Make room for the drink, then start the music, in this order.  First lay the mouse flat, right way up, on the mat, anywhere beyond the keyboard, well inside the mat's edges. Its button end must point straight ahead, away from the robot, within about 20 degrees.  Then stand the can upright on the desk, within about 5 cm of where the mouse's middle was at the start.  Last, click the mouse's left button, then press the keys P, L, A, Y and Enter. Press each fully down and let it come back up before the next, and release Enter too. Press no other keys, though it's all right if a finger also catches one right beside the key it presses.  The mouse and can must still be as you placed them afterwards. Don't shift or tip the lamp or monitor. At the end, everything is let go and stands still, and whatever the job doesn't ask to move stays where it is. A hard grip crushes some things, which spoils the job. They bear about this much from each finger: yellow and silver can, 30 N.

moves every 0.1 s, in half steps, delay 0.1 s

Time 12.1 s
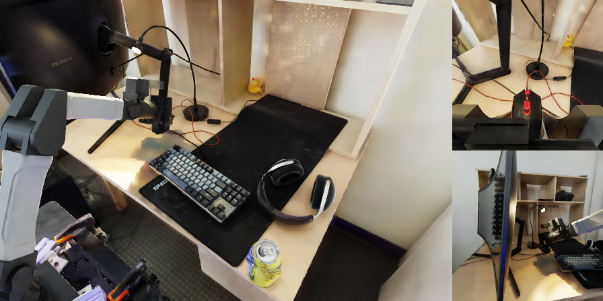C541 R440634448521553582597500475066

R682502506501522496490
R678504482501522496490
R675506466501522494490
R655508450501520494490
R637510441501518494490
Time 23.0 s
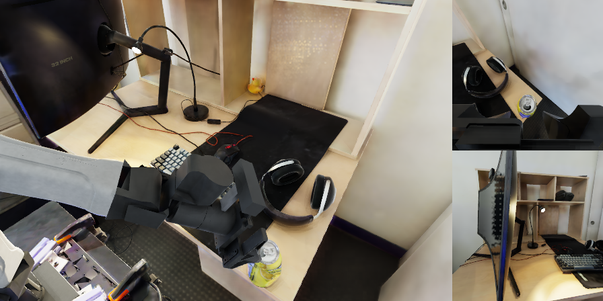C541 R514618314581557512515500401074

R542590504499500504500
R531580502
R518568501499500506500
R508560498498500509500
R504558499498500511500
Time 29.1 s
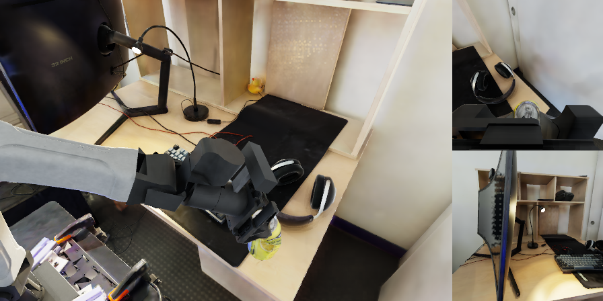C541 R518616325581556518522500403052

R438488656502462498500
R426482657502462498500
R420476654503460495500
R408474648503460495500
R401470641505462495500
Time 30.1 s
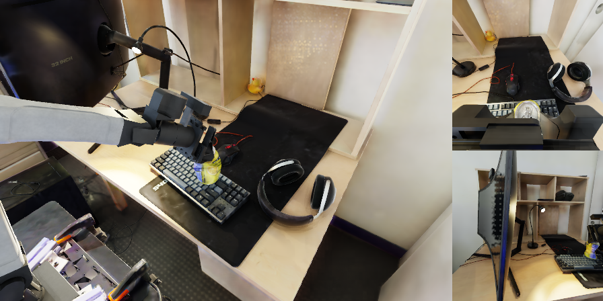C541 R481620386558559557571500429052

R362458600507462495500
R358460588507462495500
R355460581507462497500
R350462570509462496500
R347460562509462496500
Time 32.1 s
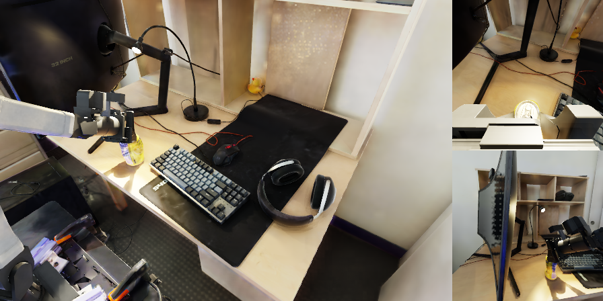C541 R413632419515556581598500483052

R486544490486496503500
R486536490488496502500
R486528490490496502500
R486528490490496502522
R486530490490498502522
R486528490490496502513
R486518492492496502500
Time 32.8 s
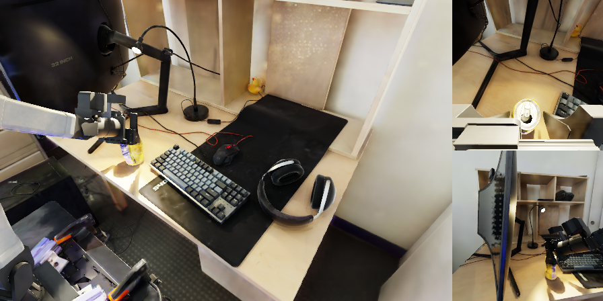C541 R413634418514558580598500482075

R487504498
R487502498
R490498502
R494498501
R496496503
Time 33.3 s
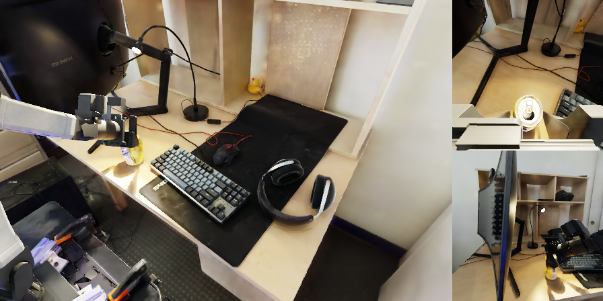C541 R411636417514561578599500483074

R498496502
R499496504
R501494504
R501494504
R501494504
R501494504
R501494504
R501494504
R501494504
R501494504
R501494504
R501496504
R500496502
hold
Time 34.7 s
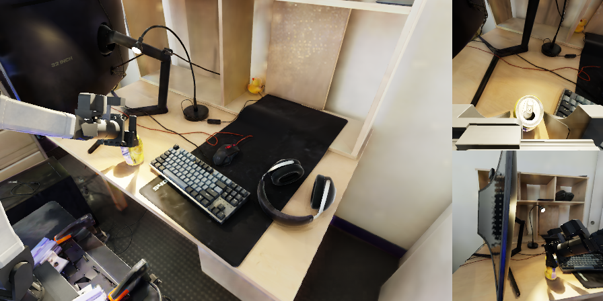C541 R411636417513561578599499484074

hold
R500486502504500499500
R501472504508500498500
R501436504516500499500
R501400506524500497500
R501376504530500496500
R500372502532500496500
R502398500524502497500
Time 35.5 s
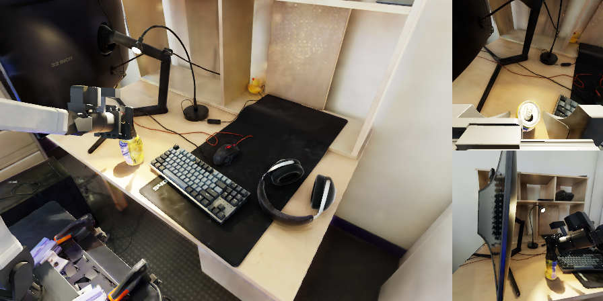C541 R411625418514553584599499484074

R502422498518502499500
R515446501512504498500
R525462503508506498500
R551470511504510499500
R570480517500514502500
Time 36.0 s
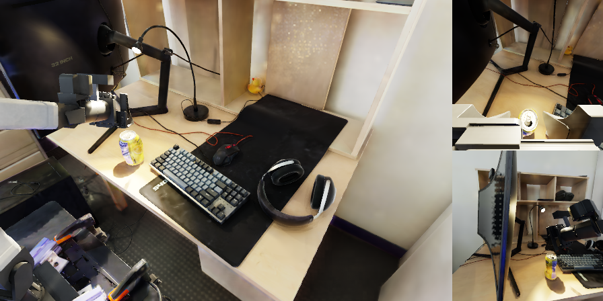C541 R412614420515545588599499483074

R608494524496522503500
R627514524493526503500
R645528523489528504489
R655528521489530504489
R666534515491532504490
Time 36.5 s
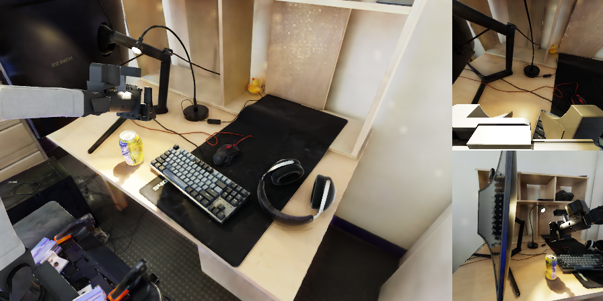C541 R434613426528549583595499468062

R671540508491532506492
R670556496489530506488
R669568490487530509493
R651576481485526509489
R636580478488524511500
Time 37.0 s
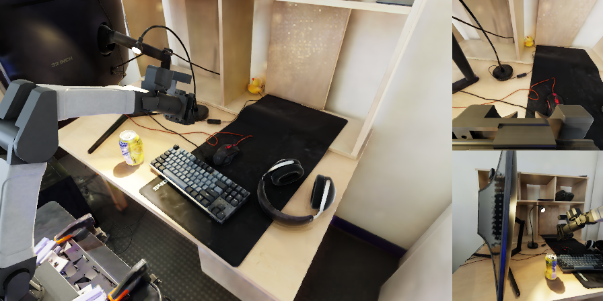C541 R468623428542556571586499450040

R610572477489520508492
R593564476491516508500
R569552479493512507500
R552542482495510505500
R533532483495508505500
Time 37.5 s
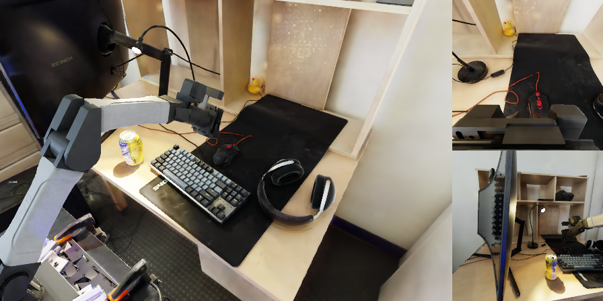C541 R488635425547563562580499440032

R520526488496506503500
R514520489
R514516487
R514516489
R512516489
R512516489
R512516489
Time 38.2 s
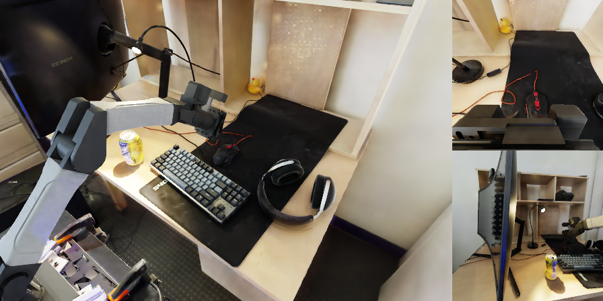C541 R489638425546565561580499440032

R510512490
R507508493
R502504498
R498504498
R496504499
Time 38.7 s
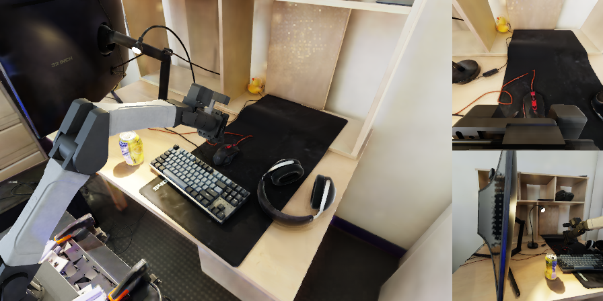C541 R491639424547565560579500438032

R496504499
R496504499
R496504499
R496506499
R498504498
R498504498
R498504500
R498504498
R498504498
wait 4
R505502505502500500468
R510504510506500497468
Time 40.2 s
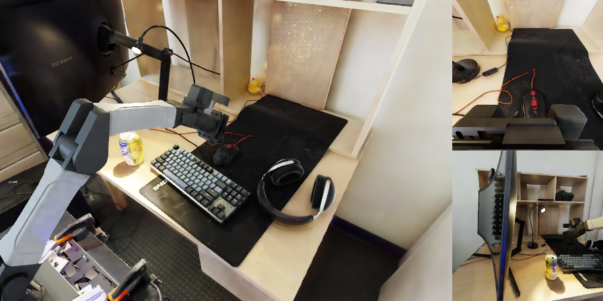C541 R491639423547565559579500438024

R523512524511500492484
R531520533516500489500
R530534527513500491500
R524540520509500494500
R516538507
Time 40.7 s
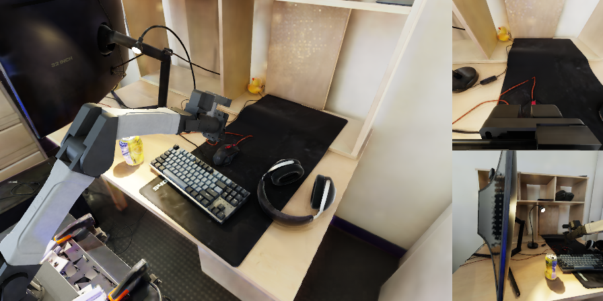C541 R495642429551556565579500438000

R510532500500500500500
R505528495496500503500
R505528495
R505526495
R505520495498500502500
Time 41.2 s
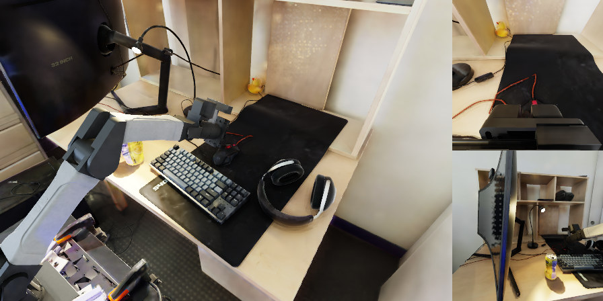C541 R496648430551556565579500438000

R505518495
R503518493
R505516493
R505516495
R503516495
R503514495
R505514495
R505514495
R505514495
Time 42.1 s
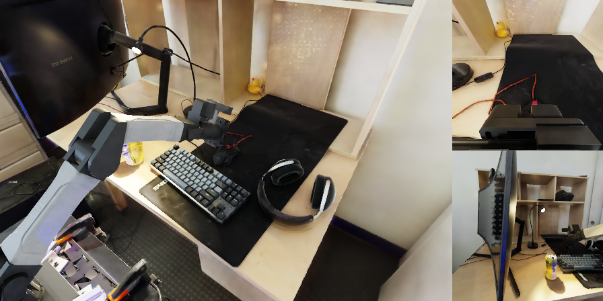C541 R496648430551556565579500438000

R503514493
R503512493
R501512494
R507478505505500495500
R511444516512500489500
R514408520517500484500
R517374523523500479500
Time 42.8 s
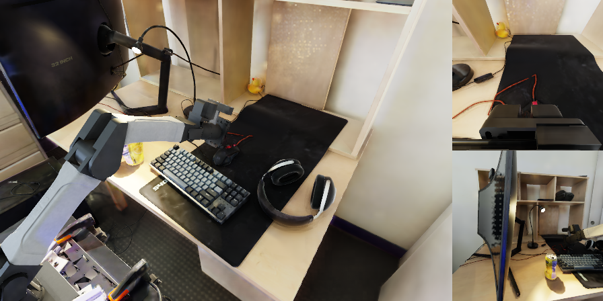C541 R497648430551555566579501438000

R512352522524500479500
R506330523526498477500
R501318516526498477500
R500308508526500477500
R491324485521500482500
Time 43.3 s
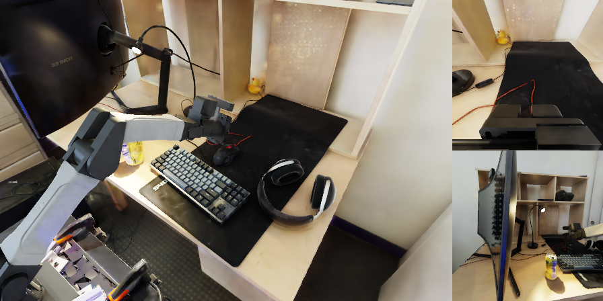C541 R498642431553550568578500438000

R483352467515502485500
R474384440510504490500
R469404422505504493500
R459412404501506496500
R453412395502506498500
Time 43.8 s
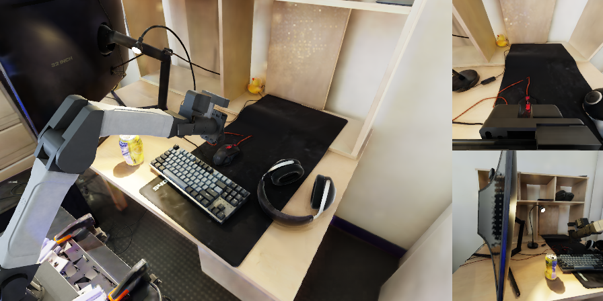C541 R494635418554553565577500436000

R451420395502506498500
R450430400502506498500
R451456416498504500500
R453478427496504503500
R462492448496502503500
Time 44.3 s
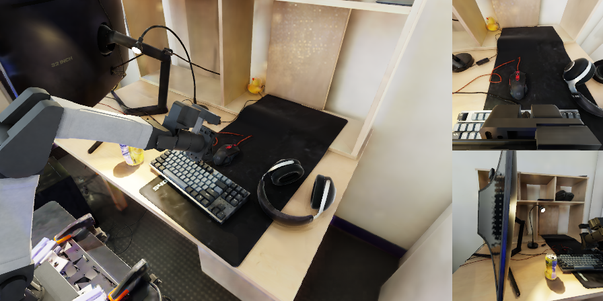C541 R485638395553564556573501431000

R468496459496502503500
R480484479500500498500
R488476492501498496500
R494466503505498493500
R495466505505498493500
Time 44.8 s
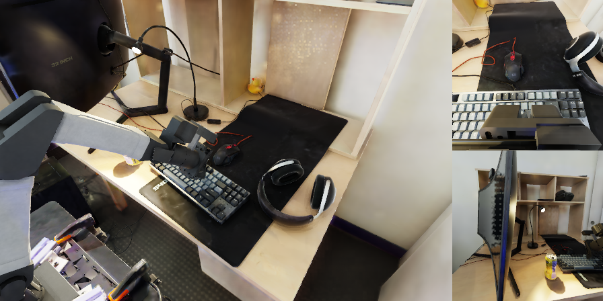C541 R479647386548572550571501430000

R497466507505498493500
R497466507505498493500
R497464507507498493500
R497464507507498493500
R497464507507498493500
R500462508506498491500
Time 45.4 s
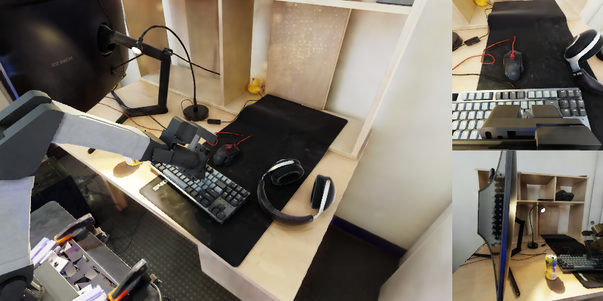C541 R479647386548573549571501430000

R500462508506498491500
R502466510507498493500
R503474507505500493500
R501488504
hold
